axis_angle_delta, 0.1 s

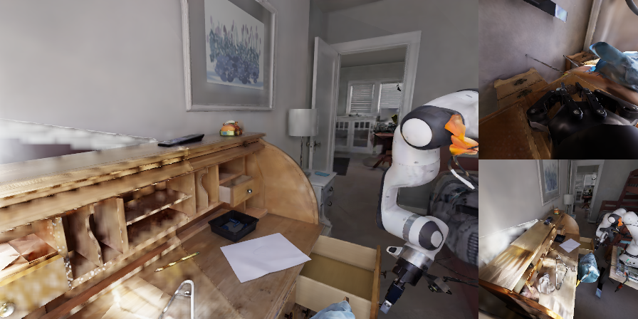R 359 -103 -110, 18 62 -76, -22 78 58, 32. Camera 167 679 543, 75 -63 -21, -64 -76 -1

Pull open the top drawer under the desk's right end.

position: -0.2 -0.1 0.0; rotation: 0.22 -0.90 0.37 1.7; gripper: 0.0
